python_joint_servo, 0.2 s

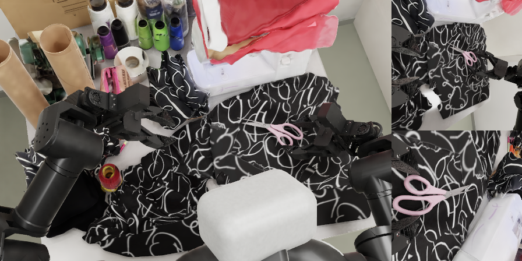R joints 7 -28 -3 -118 11 42 65, 418 -220 38, 40 58 -71, 82 -58 -1, 70. L joints -32 46 -25 -120 7 45 -83, 406 102 204, -6 -71 -70, -100 9 0, 36. Camera -12 96 1305, 35 -5 -93, -13 -99 0
right.servo_j([0.125, -0.488, -0.050, -2.063, 0.193, 0.734, 1.135])
right.gripper.move(0.070)
left.servo_j([-0.553, 0.807, -0.435, -2.088, 0.122, 0.785, -1.455])
left.gripper.move(0.036)

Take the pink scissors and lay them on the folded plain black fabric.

right.servo_j([0.053, -0.540, 0.000, -2.193, 0.193, 0.851, 1.223])
right.gripper.move(0.029)
